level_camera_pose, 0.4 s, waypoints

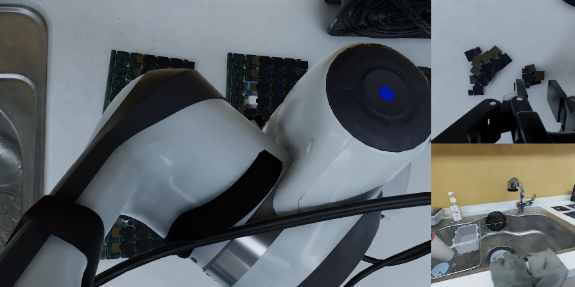R 133 653 105, 0 100 0, -46 0 89, 25. Camera 699, 12 97 23, 99 -12 0
R533663276500600500454500589025

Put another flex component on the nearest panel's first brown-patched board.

R539665278500600500448500585025
